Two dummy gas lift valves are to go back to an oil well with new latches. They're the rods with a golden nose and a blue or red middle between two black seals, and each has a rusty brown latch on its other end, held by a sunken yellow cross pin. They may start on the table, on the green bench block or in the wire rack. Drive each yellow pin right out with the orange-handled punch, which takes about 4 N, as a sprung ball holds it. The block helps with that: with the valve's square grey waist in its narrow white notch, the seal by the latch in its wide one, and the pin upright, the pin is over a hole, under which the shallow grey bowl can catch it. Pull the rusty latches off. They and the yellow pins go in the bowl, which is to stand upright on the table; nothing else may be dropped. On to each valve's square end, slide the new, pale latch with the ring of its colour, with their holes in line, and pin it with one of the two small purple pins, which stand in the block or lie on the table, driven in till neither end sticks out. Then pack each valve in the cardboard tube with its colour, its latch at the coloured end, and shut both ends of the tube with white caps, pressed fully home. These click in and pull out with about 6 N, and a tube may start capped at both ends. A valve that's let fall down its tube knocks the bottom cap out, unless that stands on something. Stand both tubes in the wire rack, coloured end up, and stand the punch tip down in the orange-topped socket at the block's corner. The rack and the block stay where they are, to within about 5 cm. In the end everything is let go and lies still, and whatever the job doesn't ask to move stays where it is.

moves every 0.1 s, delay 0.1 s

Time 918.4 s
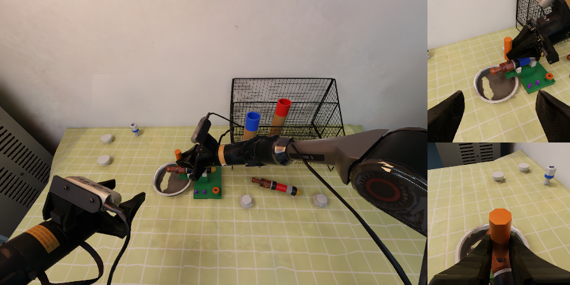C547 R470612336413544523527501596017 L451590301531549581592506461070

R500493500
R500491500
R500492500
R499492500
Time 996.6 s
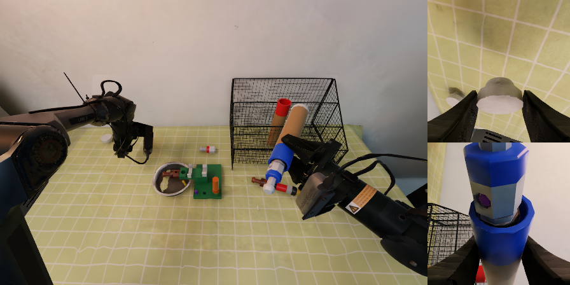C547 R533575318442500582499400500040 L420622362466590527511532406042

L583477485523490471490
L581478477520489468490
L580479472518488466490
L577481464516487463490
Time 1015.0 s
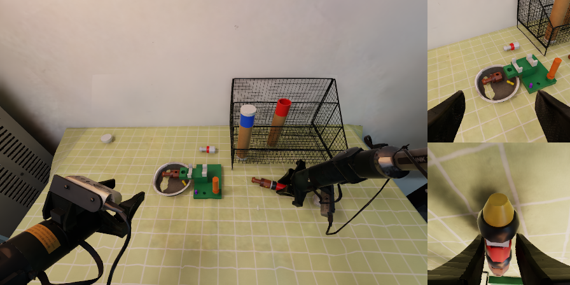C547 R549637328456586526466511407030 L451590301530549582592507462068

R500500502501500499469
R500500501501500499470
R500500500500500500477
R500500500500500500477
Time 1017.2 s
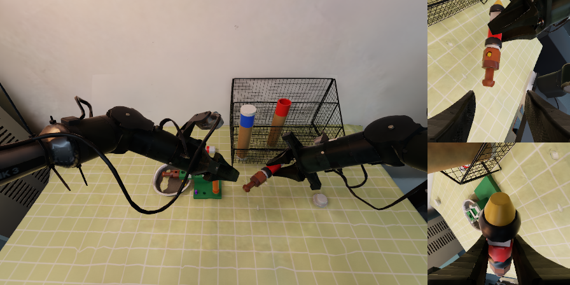C547 R532597320436571529554569451023 L507587308582558497542438433048

R490467491518482499490 L511493499499506494500
R494477495511489500490 L505496497500504497500
R496484497506494501490 L504497496500504498500
R497488498503497501490 L503497497500503498500
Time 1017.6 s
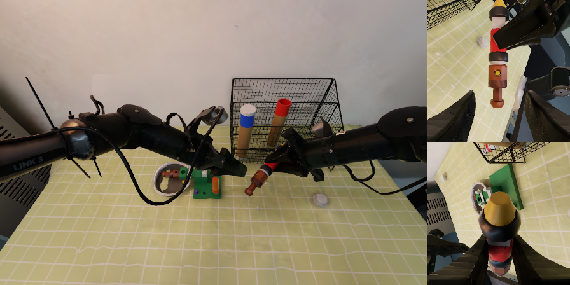C547 R529590317432568528563573473023 L511586309585553494536435433048

R498489499503498501490 L503497497499503498500
R498489500503499501490 L503498497499502498500
R498489499502499501490 L502499498
R498491499
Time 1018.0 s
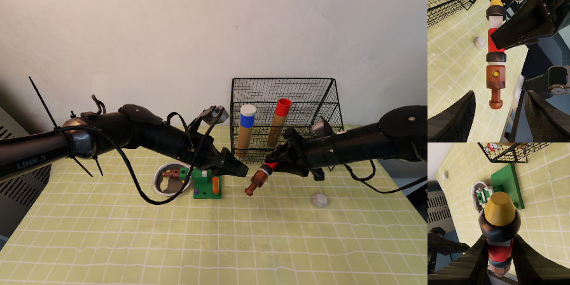C547 R529589317432567528563574475023 L511585308585552492533434432048

R499495499
hold
hold
hold
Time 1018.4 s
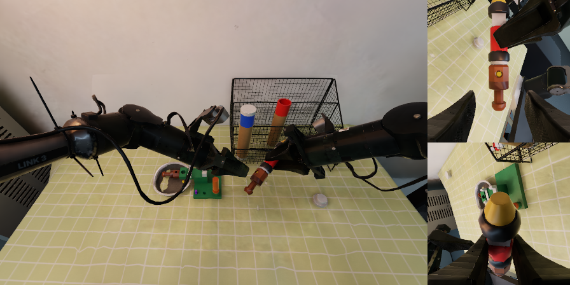C547 R528587317431567528562575476023 L512585308585551492533434432048

hold
L511507499
L521514499
L527517500501499499500
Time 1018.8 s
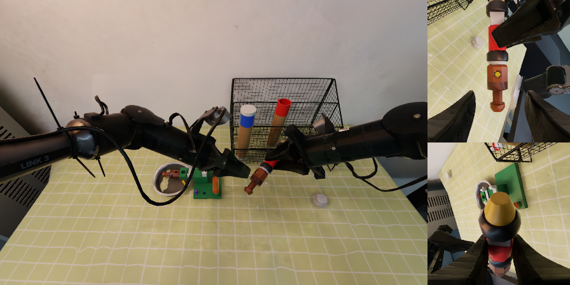C547 R528587317431567528562575476023 L513586307585551490532434432048

L527516502
L521512503
L516510503
L509506504501498500487
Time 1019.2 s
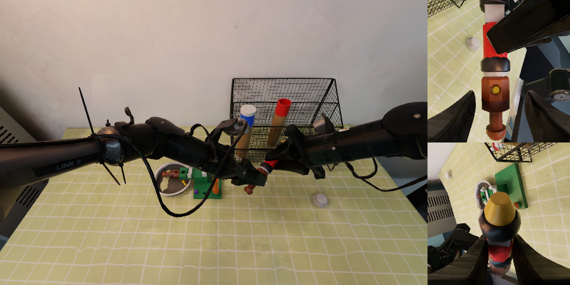C547 R528587317431567528562575476023 L522591306586550490531433432048

L504502504501498500487
L501500505501498500493
L500499504
L500500504
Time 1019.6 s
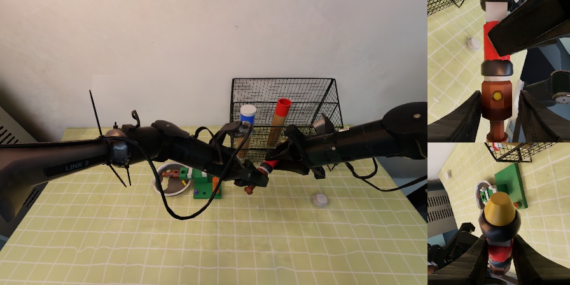C547 R528587317431567528562574476023 L523592306586550490531433433035

L500500504
L500499503501499501465
L500499502501499500466
L500499500500500500474
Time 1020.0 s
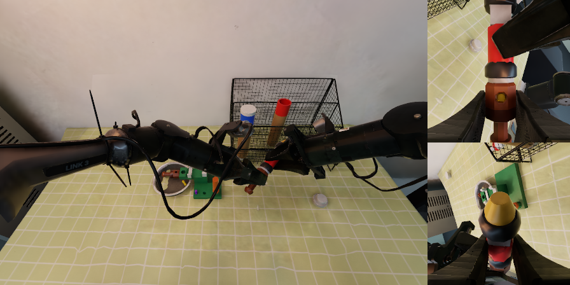C547 R528587317431567528562574476023 L523592307586550492532434432027

L500499500501500500474
L500499500500500500474
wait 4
R500500500500500500526
R500500500500500500526
R511491497500500500521
R521483493
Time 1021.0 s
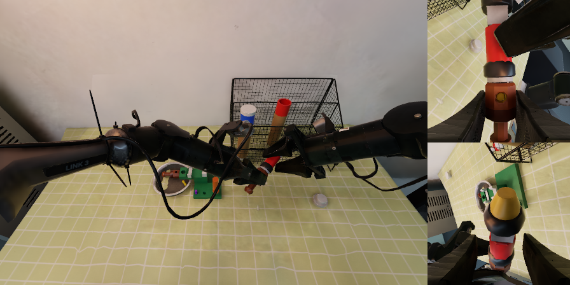C547 R529587317431567528562575476047 L523592307586551492533434432027

R527483486503499496500 L488508510508505505490
R528489481505498491500 L476517519516510510490
R521505476514495482508 L457530531524517517490
R516519473522492475508 L443538538529521522490
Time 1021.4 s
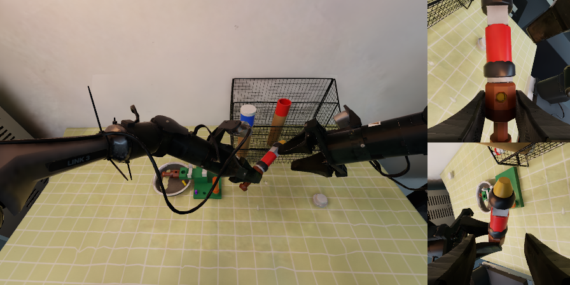C547 R536581312434568531566573482050 L519595311582557493532444424027

R515524475530490472510 L433541539528523525490
R516521482535489473507 L428539537525524526490
R514512487539487476509 L425535533520523526490
R510504490542485479506 L423532531517523526490
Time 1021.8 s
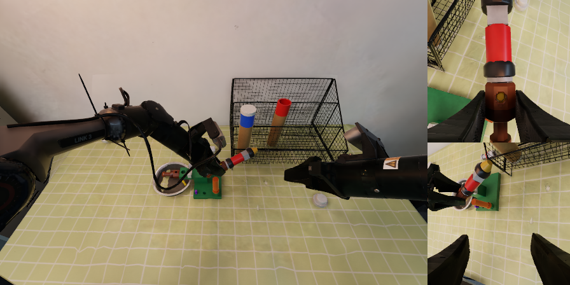C547 R539586302449572547584553511063 L498607325563578496521478405027

R505497490543483483505 L430526525513520523490
R501492490543482486500 L436522520510517520490
R497489490538483490500 L451515513506512515490
R495488490533485493500 L464511508503509511490
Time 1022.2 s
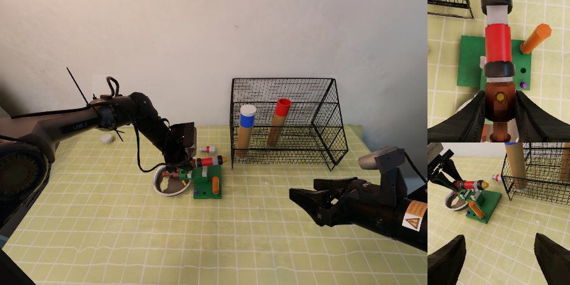C547 R540585297449554567585524546069 L476615335541591499503497400027

R495490492525489495500 L479507503501505506490
R495493493519492496500 L490504500499503503490
R497497497511495497500 L496503498
R499500499506498498500 L497502498
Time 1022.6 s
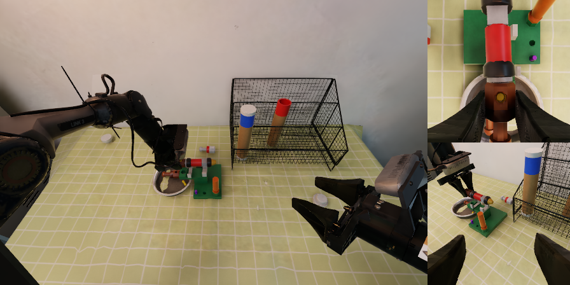C547 R539582294442538572579506561069 L470617337535594499497500400027

R500501501503500499500 L497503497
R500502501 L498503497
R500502502 L498502498
R500502502 L499502498
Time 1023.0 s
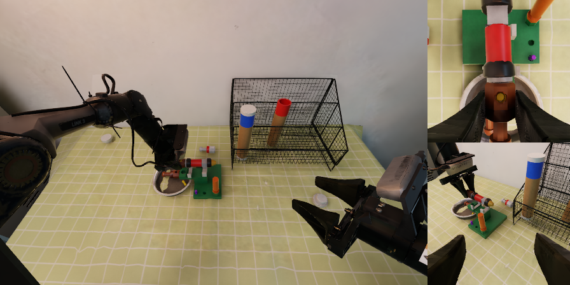C547 R539581294441537572578504562069 L470617337535594499497500400027

L499501498
hold
hold
hold
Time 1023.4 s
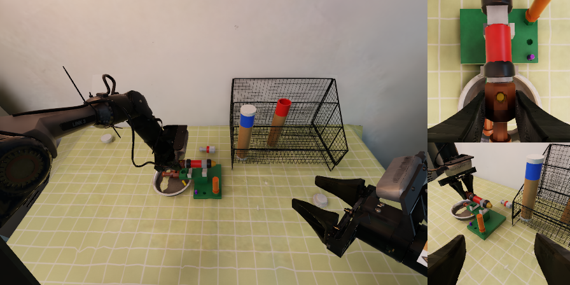C547 R539581294442536573579503562069 L469617336534594498496499400027

hold
L500507500
L501513500500500499490
L501516500
L501516502
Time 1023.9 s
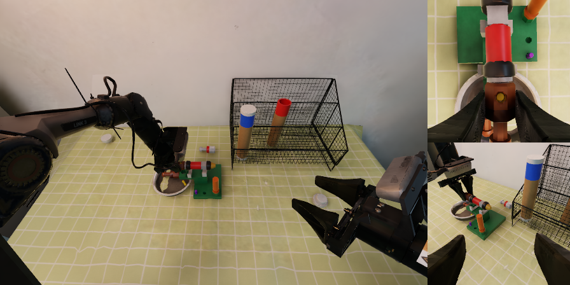C547 R539581294442536573579503562069 L469619336534594497495498400027

L502513503
L503513503
L502509502
L502506501
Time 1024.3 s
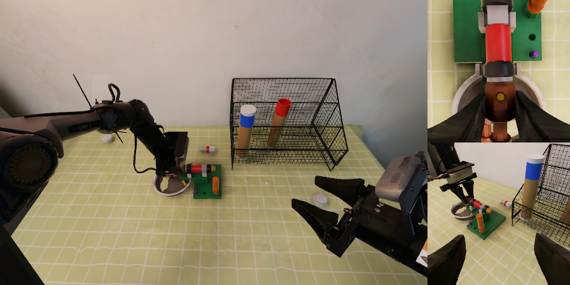C547 R539582294442536573579503562069 L469623336534594497495499400027

L502503501
L502502501
L502502501
L502502501
L502501501
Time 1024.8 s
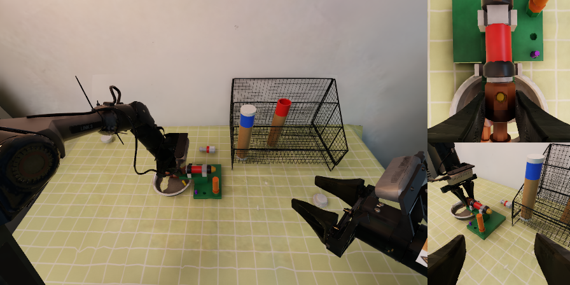C547 R539582294442536573579503562069 L469624336535594497496499400027

hold
hold
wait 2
R483496504498497504495 L500500500500500500514
R467492508495494509495 L500500500500500500513
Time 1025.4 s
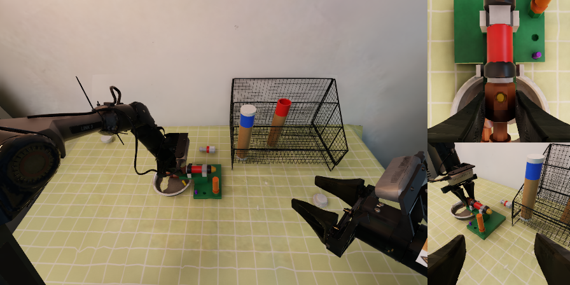C547 R538582294441536572578503562069 L469624336535594498496499400027

R448491517492495514489 L493486500500500500511
R437488524491497518491 L486471500500499500500
R436499529491503516487 L484456491505490503507
R439509532492507513491 L483446483509480506507
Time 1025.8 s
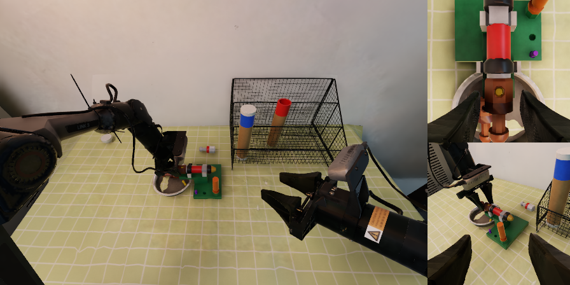C547 R521583299432536564573518566055 L468620336536593498498499400040

R448526533494513506487 L483447472513469505511
R454538532496517501491 L483452466516463503508
R466550526501519494493 L482460463519461497511
R476558522503521490500 L481463463521461493508
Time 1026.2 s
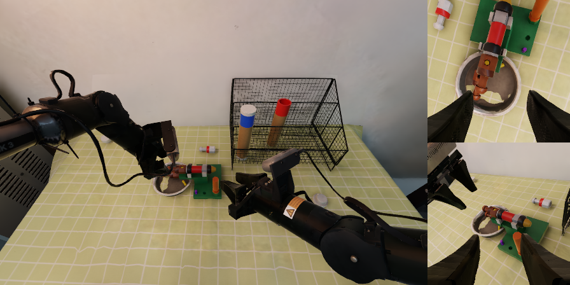C547 R503595309439540568579527555040 L462603326528593522530513406054

R489556515506520486500 L480469463522463487512
R498551509508518485500 L481472464523465483509
R504537505508514487500 L482478466523469477507
R506526503507511489500 L483482468523472473500
